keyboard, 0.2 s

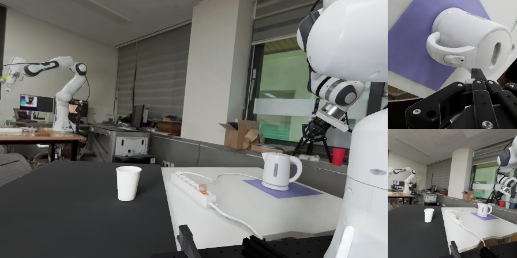R 564 56 964, -38 86 35, -82 -49 31, 0. Camera 311, 0 4 100, 100 -10 0

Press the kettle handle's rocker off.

> d3 w4
